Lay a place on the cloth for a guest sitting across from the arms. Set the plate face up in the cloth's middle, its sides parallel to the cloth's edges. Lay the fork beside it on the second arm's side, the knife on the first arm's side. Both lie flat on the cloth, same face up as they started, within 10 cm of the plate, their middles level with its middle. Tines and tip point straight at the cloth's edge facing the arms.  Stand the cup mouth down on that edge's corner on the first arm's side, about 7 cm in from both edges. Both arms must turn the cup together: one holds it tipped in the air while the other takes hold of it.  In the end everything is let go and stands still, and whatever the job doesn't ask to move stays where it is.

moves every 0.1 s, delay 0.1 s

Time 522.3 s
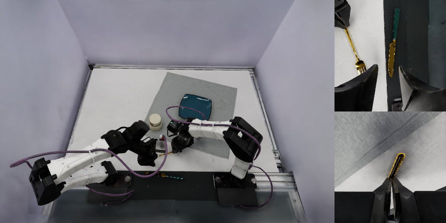C560 R511738329495600498554501416000 L488710307571568483497479402033

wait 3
R500498500500500501500
R499496500501500502500
R500496499501500502534
R500496498501500502534
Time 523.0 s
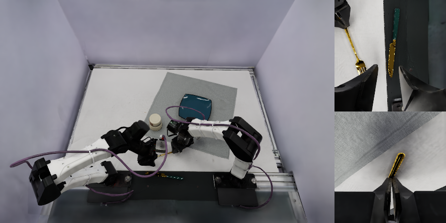C560 R511738329495600498554501416005 L488710307571568483497479402033

R501497498501500501528
R502498497
R502500497500500500500
R503502496
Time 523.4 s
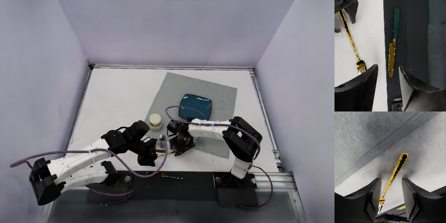C560 R511738329495600498554500416034 L488710307571568483497479402033

R503504496499500499500
R504506496
R503505496
R502503496
R502502497
R502502497
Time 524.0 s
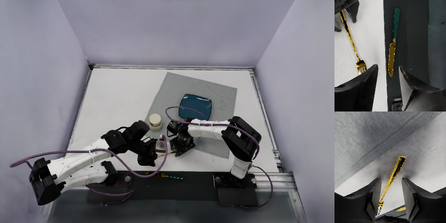C560 R511739329496600497554499416034 L488710307571568483497479402033

R502502497
R502502497
R502502497
R502502497
R501501497500500500490
R501500498500500500490
R500499499501500500469
R500500499501500500475
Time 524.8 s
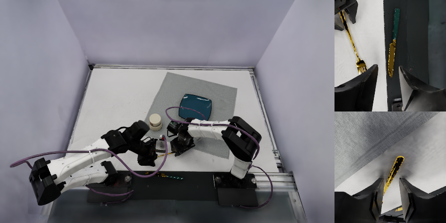C560 R512739328496600496554498416015 L488710307571568483497479402033

R500500500502500500486
R500500501502500501493
R500500501502500500493
R500500501502500500493
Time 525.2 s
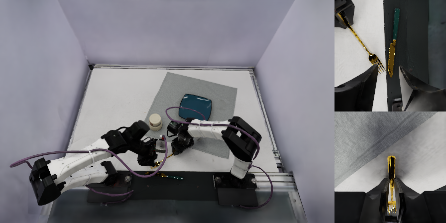C560 R512739328496600496554498416008 L488710307571568483497479402033

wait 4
R506486496500497499493
R512471492498495497493
R519454503499491499493
R523439517501488502493
R530440537503484504493
R541450548503483504493
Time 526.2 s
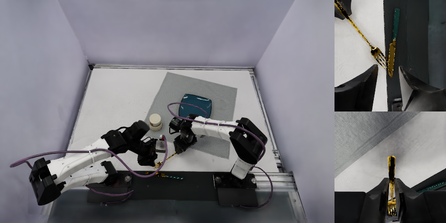C560 R517727331496600496559499419008 L488710307571568483497479402033

R552467550501479501493
R556476549500476500493
R555481549500473500493
R554487550500471499493
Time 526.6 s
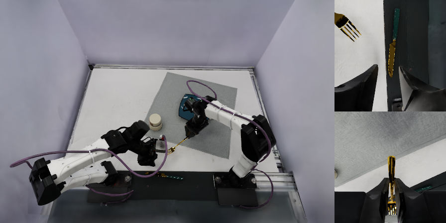C560 R533719349496600497568501426008 L488710307571568483497479402033

R554493549499470499493
R555494549499470499493
R556493551500471500493
R556493551500471500493
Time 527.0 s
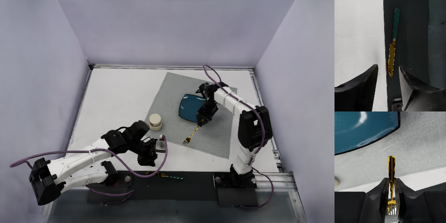C560 R549719365497600495581499442008 L488710307571568483497479402033

R556495552500472500493
R556498552500474500493
R555505552500477500493
R555510552501479499493
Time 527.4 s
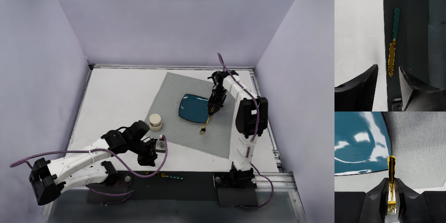C560 R565721383498600496591500458008 L488710307571568483497479402033

R549516548502483499493
R543521544503487499493
R530523529502491500493
R520524519502493500493
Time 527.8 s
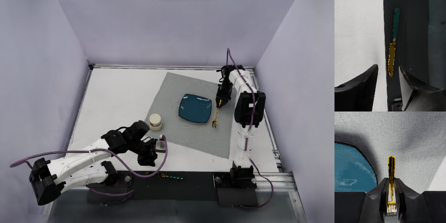C560 R578729397499600496595500468008 L488710307571568483497479402033

R511523508501495500493
R507523504501496500493
R506517503501497500493
R505511504
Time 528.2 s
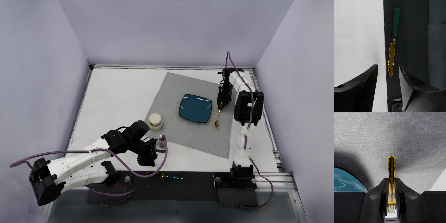C560 R579737396499600494596499470008 L488710307571568483497479402033

R505504507503498501493
R505500507503498501493
R505500506502498501493
R505499505
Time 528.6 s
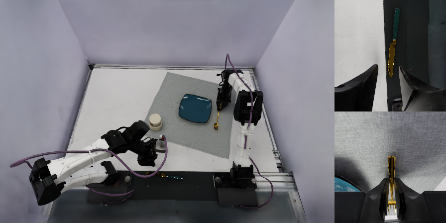C560 R579738397500600494596499471008 L488710307571568483497479402033

R505499505
R504498505
R502498505
R500498504
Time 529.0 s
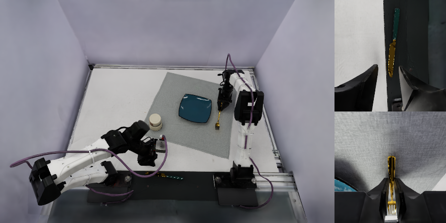C560 R581738397499600495596499472008 L488710307571568483497479402033

R498498503
R498499501
hold
hold
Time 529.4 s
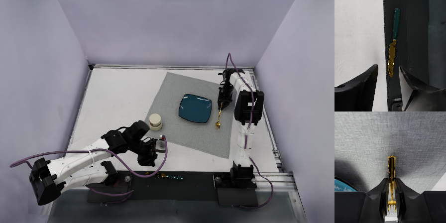C560 R581738398499600496596499473008 L488710307571568483497479402033

hold
hold
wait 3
R499500499500501500523 L512506505506498500500
R499499499500501500523 L525512510512495500500
